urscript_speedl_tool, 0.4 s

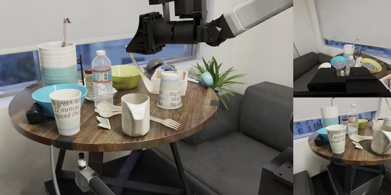R -44 174 818, -87 9 49, 49 -4 87, 8. Camera 405, 0 36 93, 100 0 0

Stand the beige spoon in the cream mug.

speedl(in_tool([-0.028, -0.038, -0.003, 0.08, 0.03, 0.02]), a=5)
rq_move(255)
